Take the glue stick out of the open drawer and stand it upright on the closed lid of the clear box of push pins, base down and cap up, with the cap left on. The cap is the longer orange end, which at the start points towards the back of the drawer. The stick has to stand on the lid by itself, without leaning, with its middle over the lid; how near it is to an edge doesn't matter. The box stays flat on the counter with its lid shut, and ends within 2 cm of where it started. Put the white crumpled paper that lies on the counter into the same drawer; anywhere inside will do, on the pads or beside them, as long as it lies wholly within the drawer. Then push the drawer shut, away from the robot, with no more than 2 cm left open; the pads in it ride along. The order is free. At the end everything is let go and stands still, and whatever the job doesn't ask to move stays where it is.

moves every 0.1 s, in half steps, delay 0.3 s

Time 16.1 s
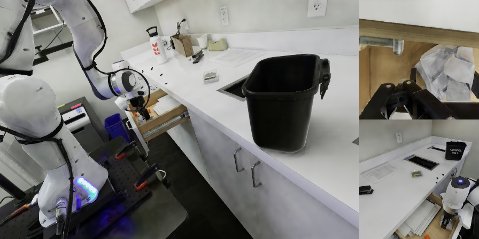C531 R417622455498600500449499586069e411461396

R512514516500502496517
R511510514500502496517
R510510515500502496511
R511510514
R508510512
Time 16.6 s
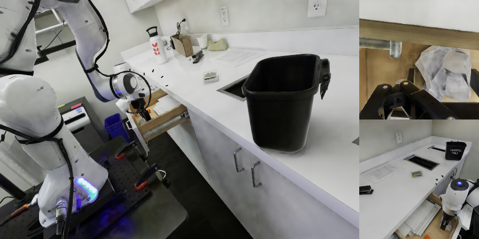C531 R417624455498600500449499586079e411463398

R506508508
R504506503
hold
hold
hold
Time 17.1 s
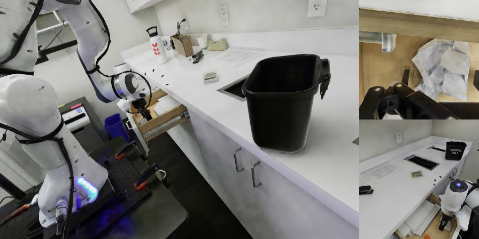C531 R418625456500600500449500586086e411464399

R499496498
R499496498
R499496498
R499496498
R499496498
R499496498
R499496498
R499496498
R499496498
R499496498
R499496498
R499496498
R499496498
R498498496
R498498496
R498500496
R498500496
R498478496
R499456498
R499418498
R498388496
R499364503498506505500
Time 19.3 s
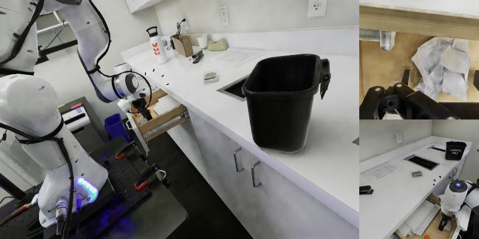C531 R418625457500600500449500586086e411463398

R498352510497510508500
R490386534496520515493
R483426557497530521493
R476474578495536527489
R475510594495540531495
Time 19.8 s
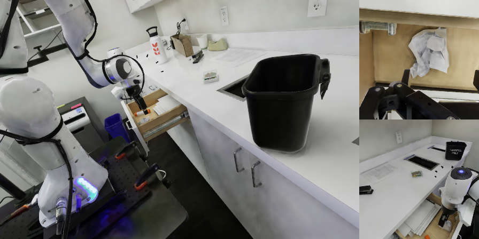C531 R417605459499600499453500588085e408453388

R474532608493542532490
R474544612494544534495
R480542592495534527495
R482540587496532524494
R484534577496530524494
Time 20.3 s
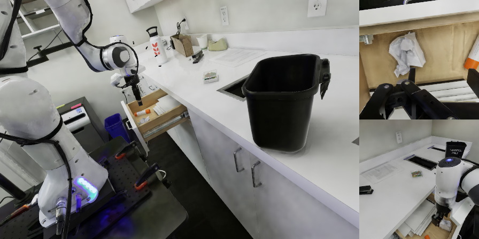C531 R413597470487599498473498596070e408452386

R485528574498528523494
R486524567497524521500
R489524561498522519500
R490522554499520516500
R491520546499518516500
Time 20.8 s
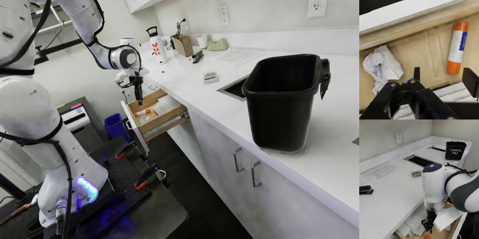C531 R410601481476597499490499599061e413459394

R491520542498516514500
R491518542498516514500
R493518541500514513500
R492518539500514513500
R495516531499512512500
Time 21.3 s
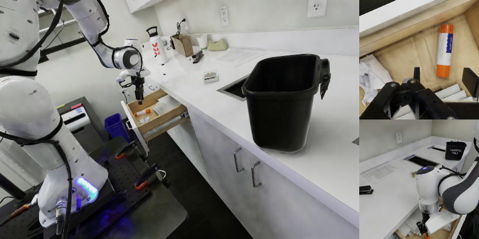C531 R409603487471596500498500600061e415463398

R495516527501508511500
R497514521500508509500
R496512520500506509500
R498512519500506509500
R498512519500506509500
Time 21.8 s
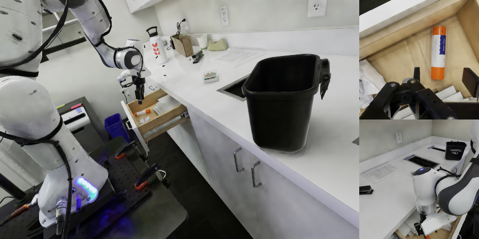C531 R408603490469595501502500600061e416465399

R499512516501504506500
R501510511
R501506506
hold
hold
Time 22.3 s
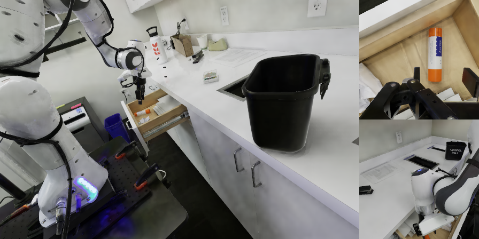C531 R408604492466594501505500600061e417467400

R499496498
R498496496
R500498496
R502498495
R502498495
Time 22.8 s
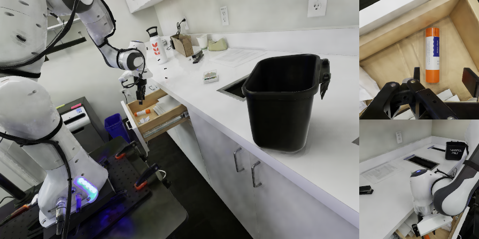C531 R408605493465594502505500600061e418468401

R502498495
R502498495
R502498495
R494512496500500500495
R488528497500500500495
R477550498500502500494
R470568503
R472566511
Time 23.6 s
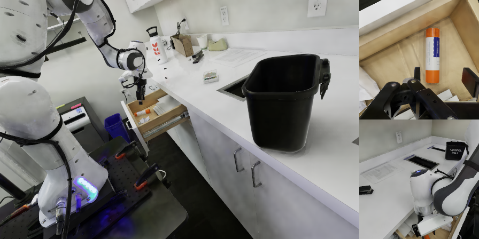C531 R408605493465594502505500600060e418468401

R478566515
R486560518
R492554520505502496500
R497548521505502496500
R500544522505502496500
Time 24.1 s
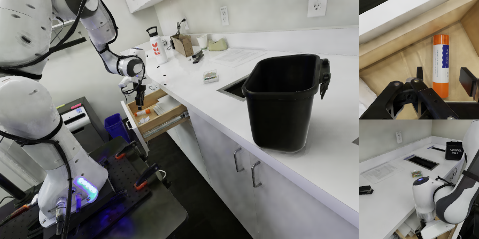C531 R403613490464593500504502600054e418472404

R502540521505502496500
R503538521505502496500
R503538521505502496500
R503538521505502496500
R503536521504502494500
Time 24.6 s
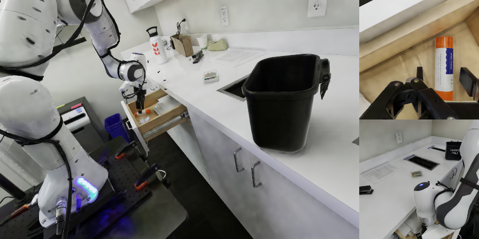C531 R401619490463593500504502600054e418476406

R503530521504500494500
R505524520504500494500
R505520520505500496500
R507518519505502496500
R507518519505502496500
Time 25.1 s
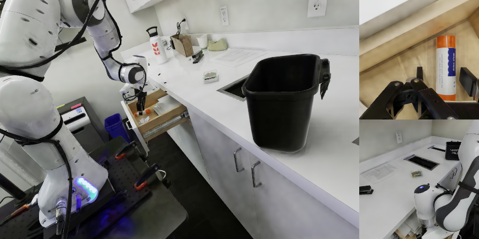C531 R401622490463593500505502600054e419478408

R505518515
R501514511
R501508506
hold
hold
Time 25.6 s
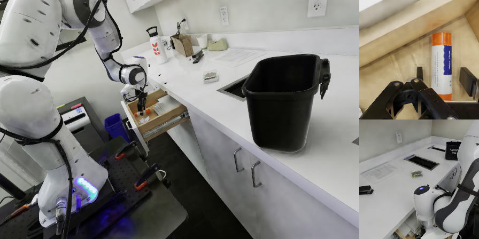C531 R402624492465594502505500600054e418479409

R502496499
R501496497
R498496496
R498496496
R498496496
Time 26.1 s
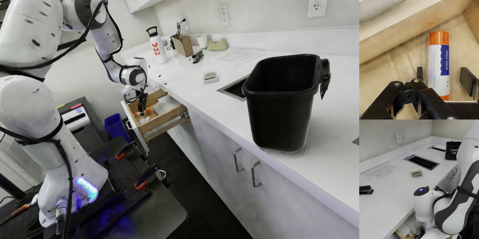C531 R402625493465594502505500600054e418480409

R498496496
R500496496
R500496496
R498496496499500498460
R498496496499500498460
R500496496499500498460
R500496496499500498460
R500496496499500498467
R500498496500500500473
R500498496500500500473
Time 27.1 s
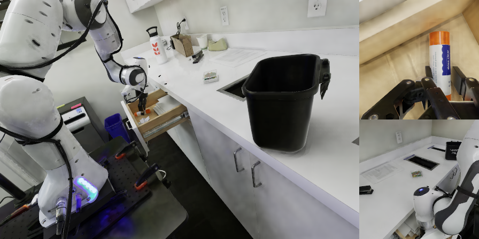C531 R402625493465594502505500600030e418480409

R501498497500500500473
hold
hold
hold
hold
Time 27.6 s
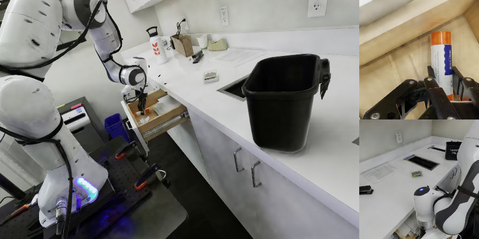C531 R401624493465594502505500600027e418479409

R500478500
R500454500
R500412500498500496490
R498376496499498494490
R497348493498498481490
R494334487497496470490
R493330481494496461490
R494332478494498456490
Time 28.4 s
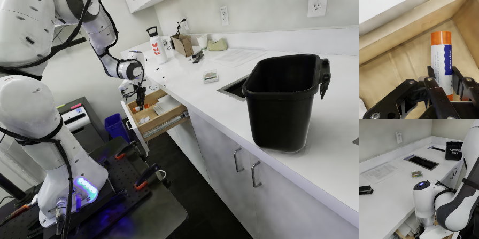C531 R403614495468595504506498600027e415473405

R505336478494498452490
R516340477495498449490
R542356471497498448490
R560372469497500448490
R576404465497500453490
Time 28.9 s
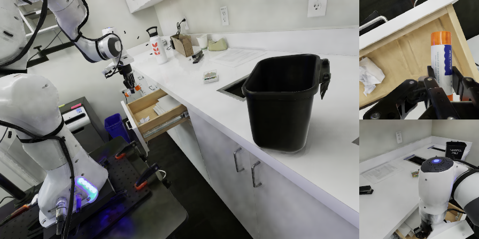C531 R403583495494600503503497600027e401455393

R585432465495500458490
R586452467495498462490
R590470470495498467490
R590480470494498470490
R590484470495498471490
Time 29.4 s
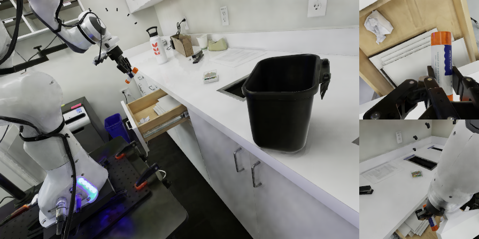C531 R415561491526597503502496600027e394446381

R565490478497498479490
R565492478497498479490
R569494478497498479490
R582496476498498477490
R565498482497498484490
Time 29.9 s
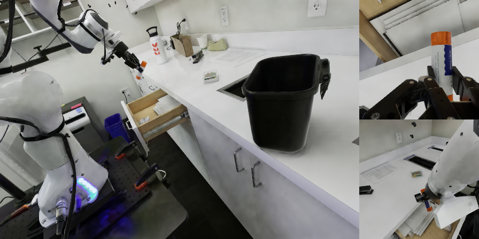C531 R432558486543590502501497600027e394445378

R567498483498496483490
R571498486498496481490
R583498484498496479490
R565500488499496485490
R570502488499496485490
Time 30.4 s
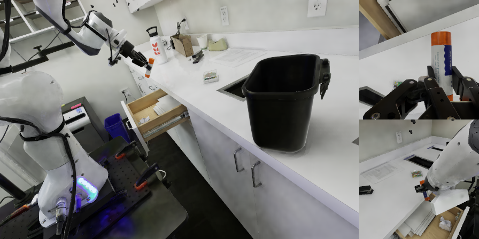C531 R446556481555584501501498600027e395444377

R575502490500494482490
R587502487500494478490
R569504491499494485490
R572506492499496485490
R574506493498496483490
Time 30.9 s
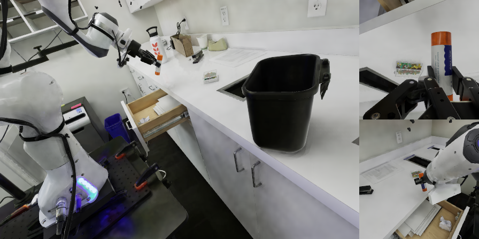C531 R460555476566575501501498600027e397444376

R587506491498496479490
R570512497499496485490
R574514497497496484490
R581514497498494483490
R591512496497494479490
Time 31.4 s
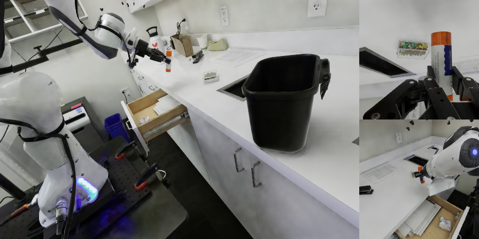C531 R474553472575566502500498600027e399444376

R575514499497496484490
R577514498497496484490
R582512500498496481490
R595510499498496479490
R580510504497496484490
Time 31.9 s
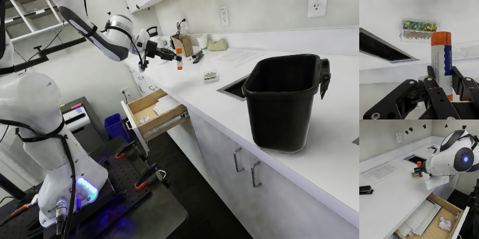C531 R488553467583556502499498600027e401446378

R584514504496496482490
R589516506497496479490
R590516507497496479490
R583530506496498482490
R571540510497498484490
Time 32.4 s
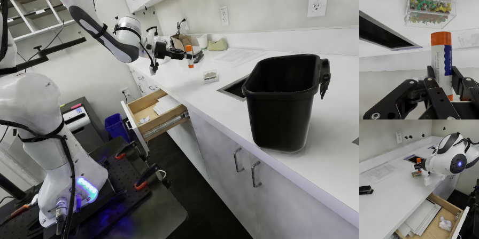C531 R501553463589546503497498600027e404448380

R551536518497498488490
R538540519496500491490
R532538520496500491490
R529536519496500491490
R527530518494500492490
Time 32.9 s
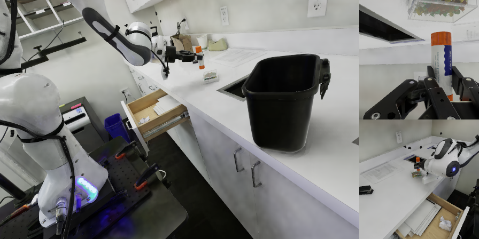C531 R512558460592539505496498600027e408451385

R525526519495500494490
R523524520495498494490
R522524518496498495490
R521526516496500495490
R519526517496500495490
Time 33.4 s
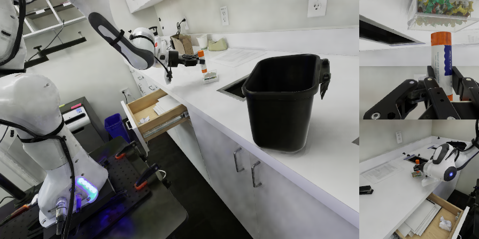C531 R513563461593537504496498600027e409454389

R519522517496500495490
R518518518496498495490
R518512518496498495490
R518510518496498495490
R517508516496500495490
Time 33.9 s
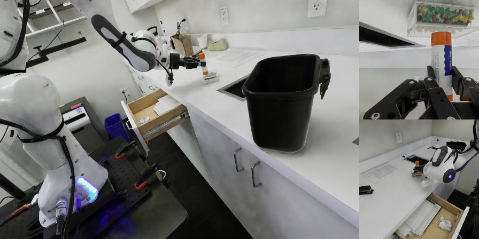C531 R513566461593537504496498600027e410456391

R517508516496500495490
R516508515496500495490
R510508511
R506506508
R500502504
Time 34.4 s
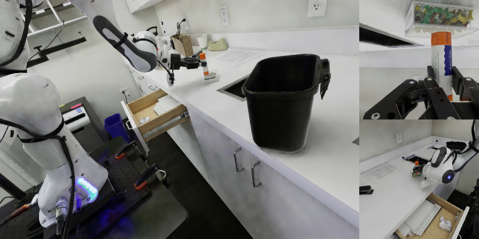C531 R515566462593536504496498600027e410457392

hold
R496502497
R496502495
R496502495
R496502495
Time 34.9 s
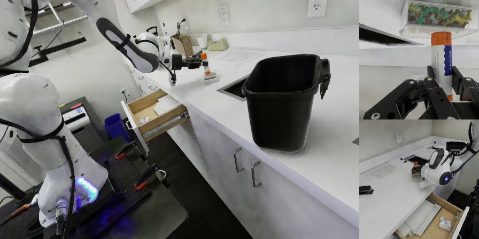C531 R516567463594534504496499600027e411459394

R496502495
R496502495
R496502495
R496502495
R496502495501500502539
R496502495501500502539
R496502495501500502539
R499496498501500502531
R503492501502500499522
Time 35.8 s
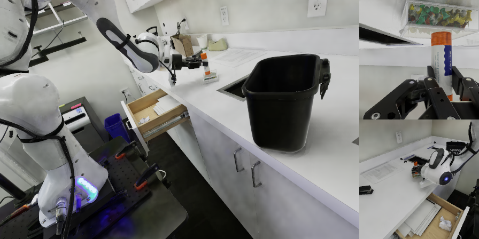C531 R516567463594534504496500600031e411459394

R503490501502500499513
R502492504
R501492502
R501494502
hold
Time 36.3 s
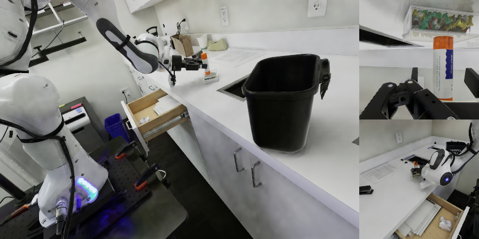C531 R515568463594535504496500600066e411458394

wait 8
R479494499
R459486498
R432478497499500503500
R409470495
R403466492499502503500
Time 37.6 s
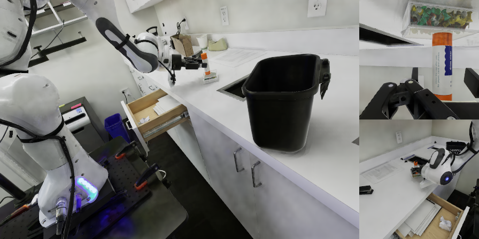C531 R515567463594535504496500600066e411458393

R397476485497500508494
R397488479495498513494
R397496476493496517495
R425496478494498514500
R422500482494496516494
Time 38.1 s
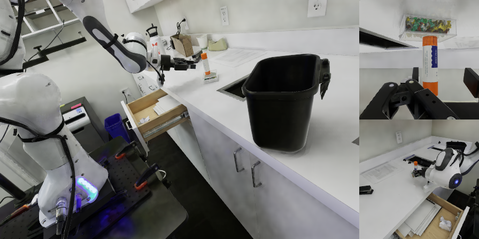C531 R500565464592539507493498600062e406453389

R417506485494494520494
R404512486494494525495
R425506487495496518500
R423504488495494518495
R416508487494494520495
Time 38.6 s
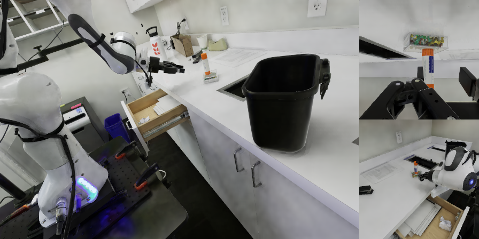C531 R486566462587548509490500599053e402448382

R404512486494492525500
R426506489495494518500
R423504488495494518494
R419508488494494520494
R405512488493492523495
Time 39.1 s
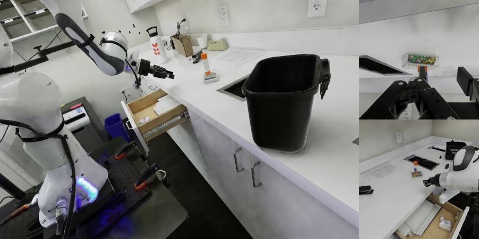C531 R471569461580559512485500599048e400445377

R427506491495494518500
R424506490495494518494
R420508490494494520494
R408512489493492523495
R429506490495494518500
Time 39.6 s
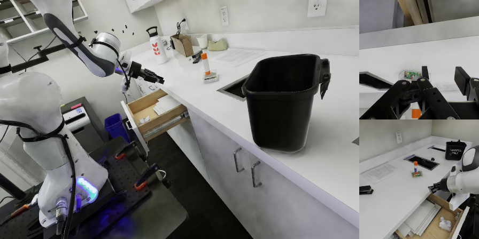C531 R457572460572568515480499598041e397443372

R426506489495494518494
R421508487496494520494
R408512489495492522500
R429506490495494518500
R427506491495494518495
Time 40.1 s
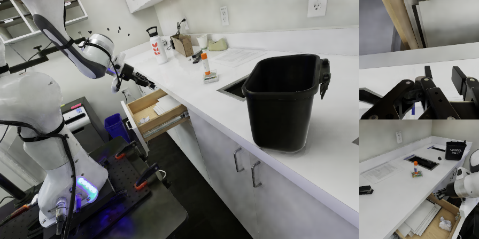C531 R443575459562576516476499597032e395441369

R420508490496494520495
R408512489495492522500
R429508490495494518500
R427508491495494518494
R422510491496492520494
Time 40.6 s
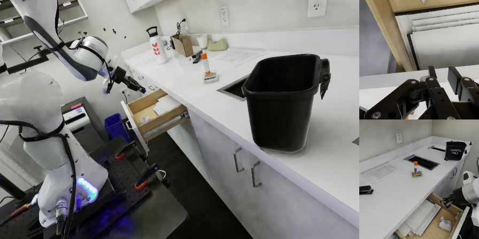C531 R430577459553583517473497596024e393440366

R409512491495492522495
R429508490495494518500
R427508491495494518494
R420510492496492520494
R409514491495490522495
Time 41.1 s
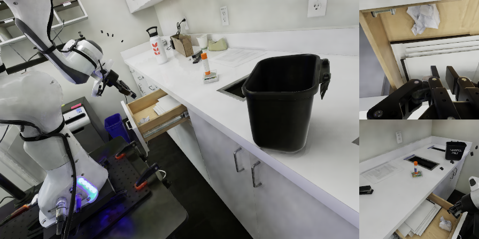C531 R414580458540590518468495595018e392440365

R429510490495494518500
R429514490495494518494
R424520490495494518494
R412526492495492522495
R432524493494494516500
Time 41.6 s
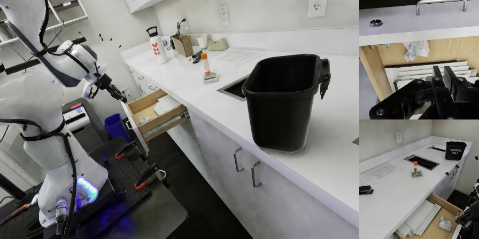C531 R400582457528594518464493593011e390440365

R435540494494494514495
R436556496494494514495
R428572497490494516500
R433592499489496514500
R444602503489498510500
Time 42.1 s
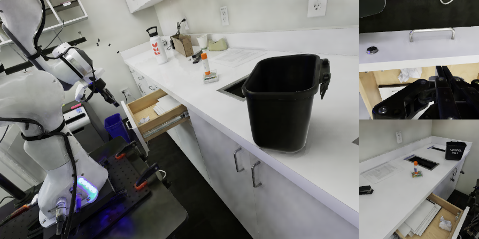C531 R388585455518597518461490592002e389440366

R453610509490498507500
R471616514490500503500
R484616517490502498500
R493608519491504495500
R497594521493504495500
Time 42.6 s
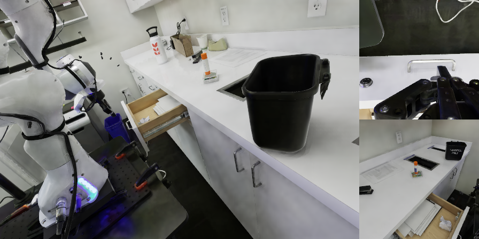C531 R378599453511598514458492590000e388445378

R497580521496504495500
R499568521
R500556518498502496500
R501548515
R502542514
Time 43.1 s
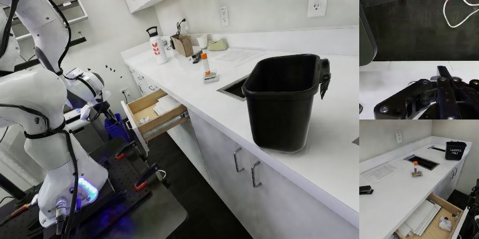C531 R376614453512599509458497591000e386454393

R502538513500502496500
R502536513
R501536511
R499534512498504496500
R501528511
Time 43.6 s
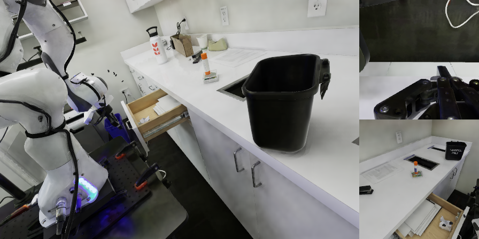C531 R377619453513599508458498591000e385458398

R502522513
R501518511
R502516508
R502514508
R502514508
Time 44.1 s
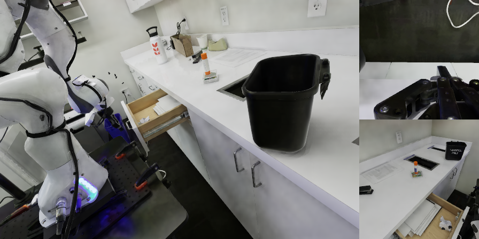C531 R377622454514599507458499591000e383460400

R501514506
R502510504
R501506502
hold
R504498500
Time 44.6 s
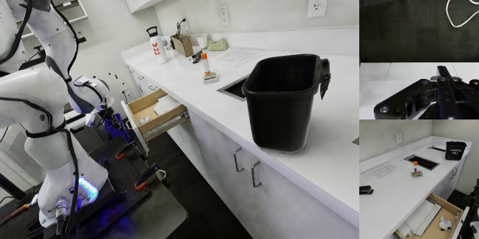C531 R376624455514599507459499591000e383461401

R504496500
R504496498
R503496496
R501496497
R501496497
